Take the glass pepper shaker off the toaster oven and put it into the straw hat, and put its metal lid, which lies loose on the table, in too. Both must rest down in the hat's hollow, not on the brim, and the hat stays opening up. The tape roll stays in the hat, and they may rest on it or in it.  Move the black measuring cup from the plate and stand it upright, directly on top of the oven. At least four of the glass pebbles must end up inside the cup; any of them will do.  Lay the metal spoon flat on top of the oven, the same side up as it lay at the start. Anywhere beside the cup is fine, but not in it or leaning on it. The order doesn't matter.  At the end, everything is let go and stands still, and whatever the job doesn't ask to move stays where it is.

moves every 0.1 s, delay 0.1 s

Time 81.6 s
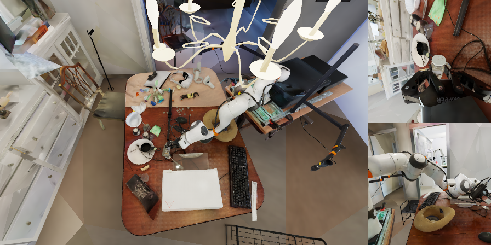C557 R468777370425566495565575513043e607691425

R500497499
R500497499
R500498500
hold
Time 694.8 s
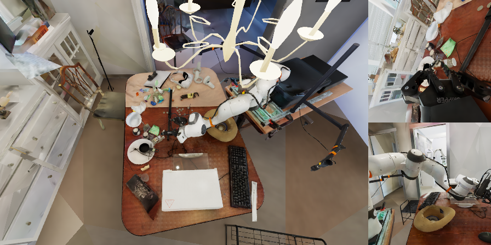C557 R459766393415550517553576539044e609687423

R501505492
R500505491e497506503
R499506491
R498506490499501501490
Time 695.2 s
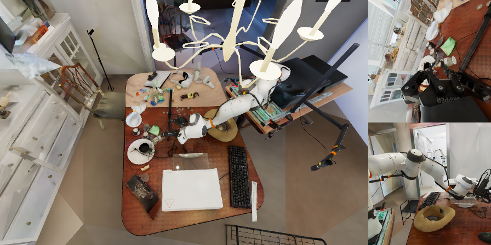C557 R460766391415550517552576539044e610687422

R498506490
R497506490
R496507490500501501490
R496508490
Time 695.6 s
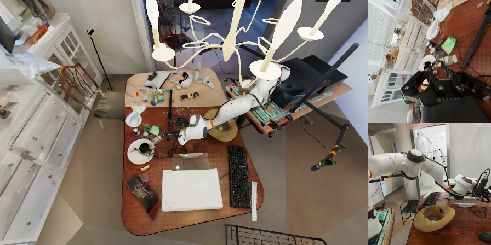C557 R461766389415549518552577538044e610687422

R495508489
R495508490499501501490
R494508490
R493509490
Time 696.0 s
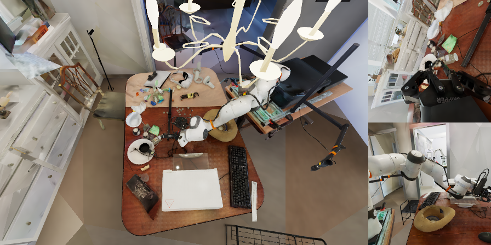C557 R461766387414548518551577538044e610689422

R493509490
R494509492
R495509494
R496509496
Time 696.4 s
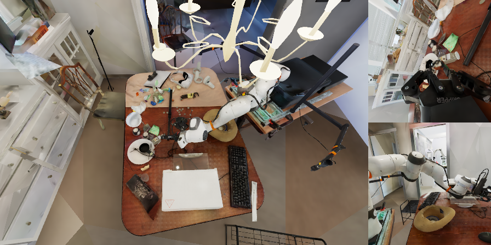C557 R460766385414547519551578537044e609690423

R497509497
R497509498
R497508498
R497507498
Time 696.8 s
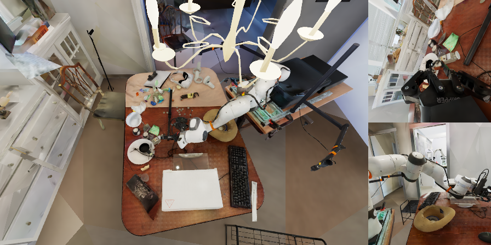C557 R460767385414548519551578537044e608691424

R498505498
R499503498
R500501498
hold
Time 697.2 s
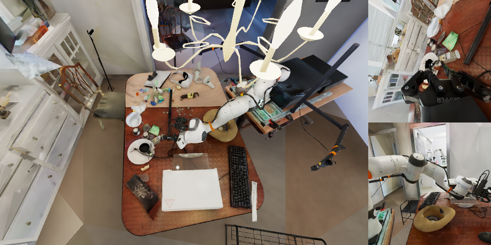C557 R459768384414548518551578536044e607693425

hold
hold
hold
hold
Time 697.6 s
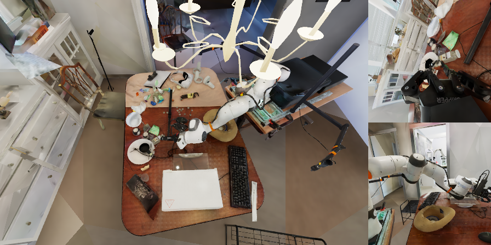C557 R459768384414548518551578536044e607693425

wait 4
R500499501
R499499500
R498499499
R498500498
R497500496
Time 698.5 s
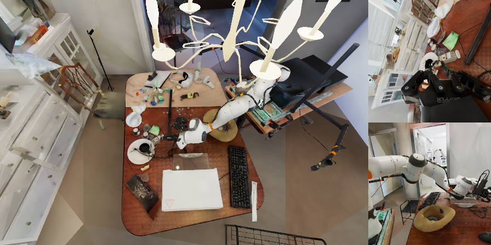C557 R459768384414548519551577537044e606693426

R496500495
R497500495
R497500495
R498499497
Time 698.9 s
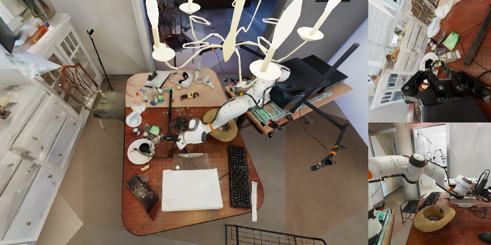C557 R458768384415548519552577537044e606693426

R499498498
R500496500
R500493502
R499489504
R497485506e500482499
R494483507498499502490e498482501
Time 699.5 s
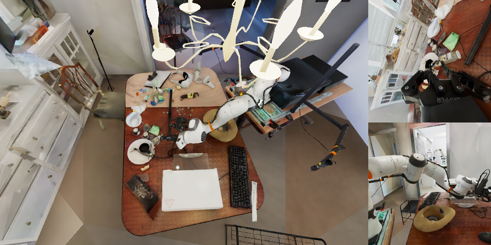C557 R458766384415548519552577537044e606693426

R492483507498498502490
R488488508497496502490
R485495508497495502490
R483500508497494503490
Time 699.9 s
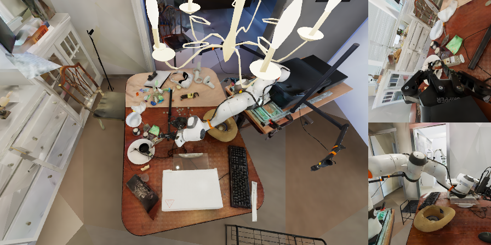C557 R455762387414547518550578538044e604691428

R481502507497493503490
R486502501498494503490
R486503499498494503490
R487503496498494504490
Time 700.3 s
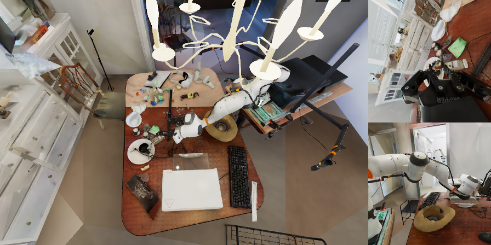C557 R450762391413546515548578539044e601691431

R487503495499494504490
R490503495499494504490
R490503495499494504490
R490502495500494504490
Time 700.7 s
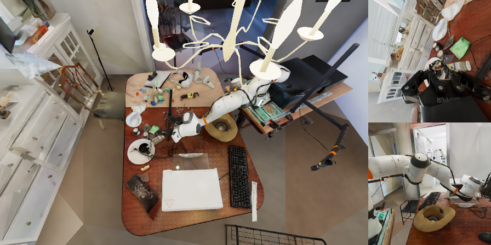C557 R447763392412546512546579539044e599694434

R489502495500494504490
R489502496500493504490
R491502495500494503490
R494502494500494503490e490510516
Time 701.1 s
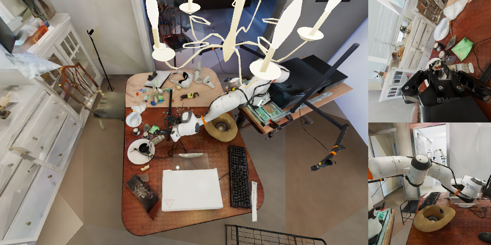C557 R445763393411544510545580540044e597696437

R497502493500495502490
R499502492499496502490
R499501493498498502490
R500500493497498502490
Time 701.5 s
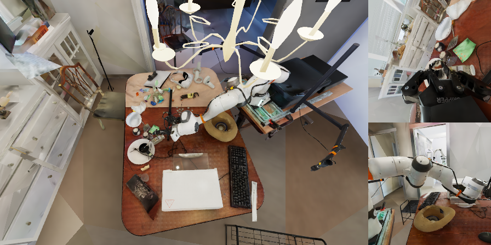C557 R444763393410543508543580543044e595698440

R500501494498499501490
R500503497
R500504499
R500503501
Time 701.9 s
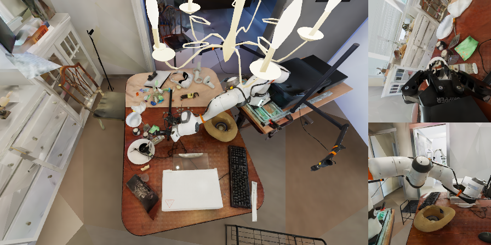C557 R444763391410543507541581542044e594698441

hold
hold
hold
hold
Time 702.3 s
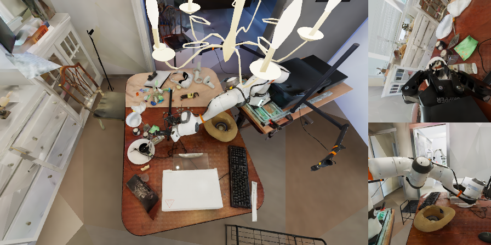C557 R444764391410543506541581541044e594699441

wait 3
R500503500
R500506500
R500509500
R500512501
R499512501
R499511501
R499510501
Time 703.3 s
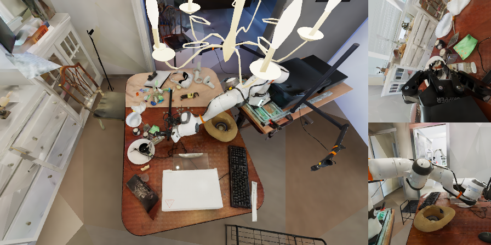C557 R444766391410543506541581542044e594701443

R499509500
R500507499
R502506498
R503505497
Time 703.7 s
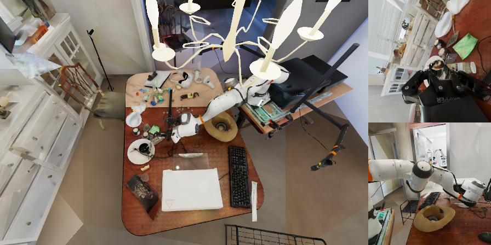C557 R444768391409542505540581542044e593704445

R504504497
R505503496
R506502496
R507502496
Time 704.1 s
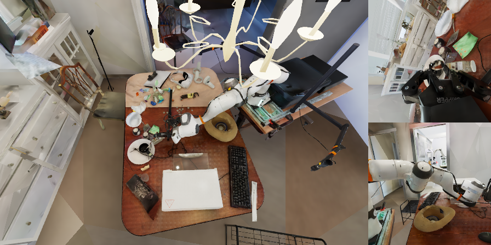C557 R444769390409542505540581542044e593705445

R507502498
R507501500e504487489
R506500501e503485489
R506498501
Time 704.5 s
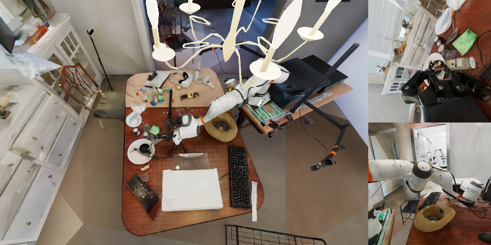C557 R446770387409542504539582542044e594704444

R506498501
R506498501
R508499500
R507500501
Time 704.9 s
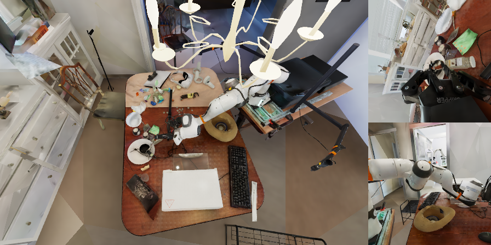C557 R447769387409541504539582542044e594703443

R506500502
R505500503
R504499504
R504499504
